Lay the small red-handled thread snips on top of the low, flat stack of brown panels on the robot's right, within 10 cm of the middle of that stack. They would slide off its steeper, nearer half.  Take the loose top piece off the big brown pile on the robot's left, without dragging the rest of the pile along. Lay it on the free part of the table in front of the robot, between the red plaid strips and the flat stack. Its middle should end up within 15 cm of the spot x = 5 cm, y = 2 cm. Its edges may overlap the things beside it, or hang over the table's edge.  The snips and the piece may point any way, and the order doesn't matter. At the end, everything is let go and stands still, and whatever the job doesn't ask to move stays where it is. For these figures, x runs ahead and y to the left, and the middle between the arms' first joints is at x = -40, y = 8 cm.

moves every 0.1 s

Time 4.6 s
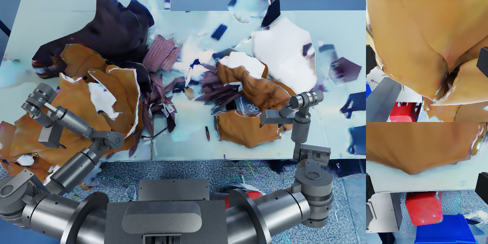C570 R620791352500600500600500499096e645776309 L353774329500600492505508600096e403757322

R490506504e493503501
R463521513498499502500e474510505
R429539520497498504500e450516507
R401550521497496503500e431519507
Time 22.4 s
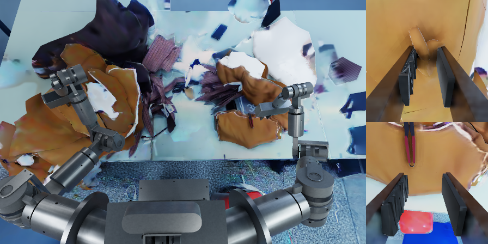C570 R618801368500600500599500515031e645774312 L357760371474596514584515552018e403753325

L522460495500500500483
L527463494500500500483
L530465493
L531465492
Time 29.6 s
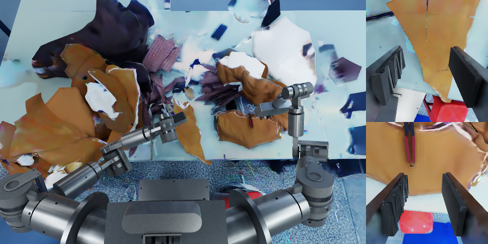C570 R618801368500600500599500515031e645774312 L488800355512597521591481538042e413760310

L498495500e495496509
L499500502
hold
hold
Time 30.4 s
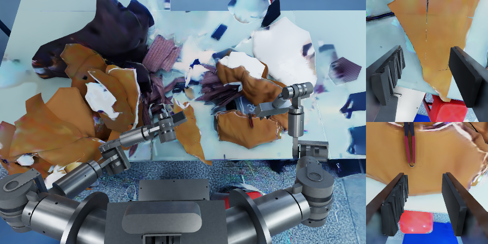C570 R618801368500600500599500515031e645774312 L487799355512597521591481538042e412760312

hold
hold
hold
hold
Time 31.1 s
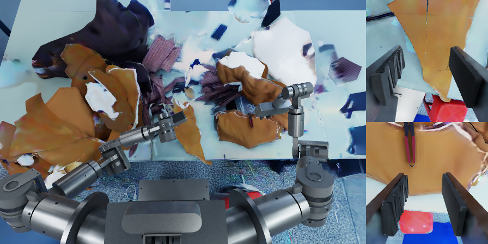C570 R618801368500600500599500515031e645774312 L487799355512597521591481538042e412760312

done
